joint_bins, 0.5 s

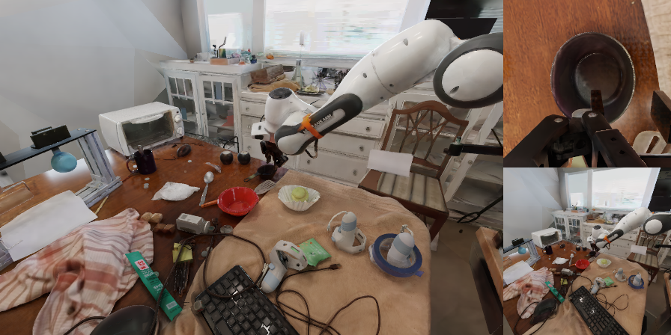R joints -17 67 0 -62 -24 144 -71, 782 -273 84, 20 -30 -93, -92 27 -28, 42. Camera 433 452 555, 45 -73 -52, -85 -52 -1

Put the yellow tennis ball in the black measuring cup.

87 66 168 48 157 106 63 223
